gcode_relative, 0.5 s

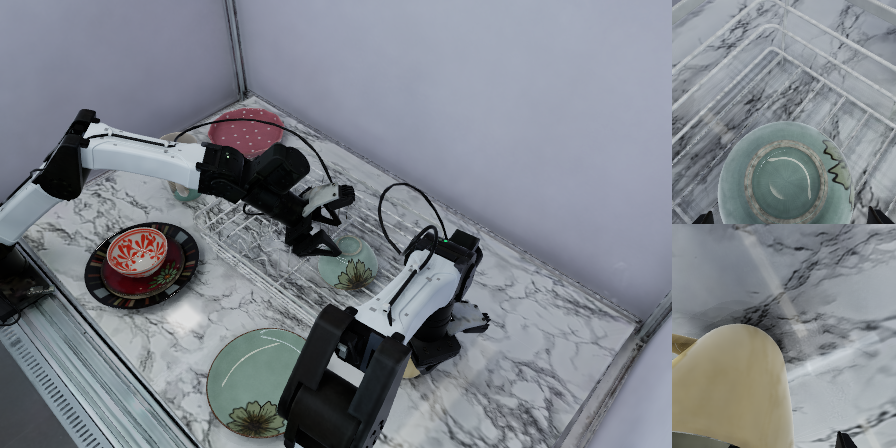R 376 -337 94, 1 1 -100, -48 -88 -2, 42. L 449 -76 122, 51 -55 -66, -73 -68 0, 75. Camera -30 -529 865, 50 46 -73, 68 -73 0

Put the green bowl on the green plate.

T1 G91 G1 X-0.7 Y-0.4 Z26.8 A0.0 B0.0 C0.0 S41.6
T2 G91 G1 X11.2 Y-10.9 Z-7.7 A0.3 B-0.3 C0.0 S74.2
